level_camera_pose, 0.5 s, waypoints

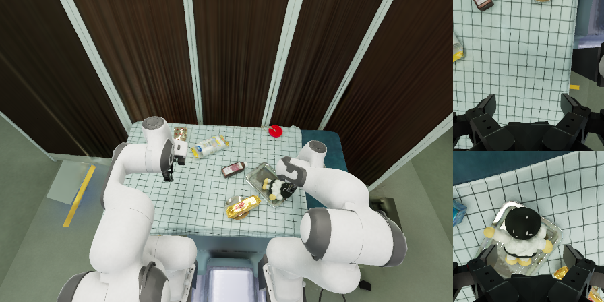R 339 1059 520, -7 100 2, -31 0 -95, 85. L -220 901 496, 1 100 3, -1 3 -100, 85. Camera 1224, 1 83 55, 100 -2 0
R585765380493600502469500405085 L445725374501600503499503400085

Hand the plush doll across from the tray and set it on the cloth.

R588780383491600503459500409085
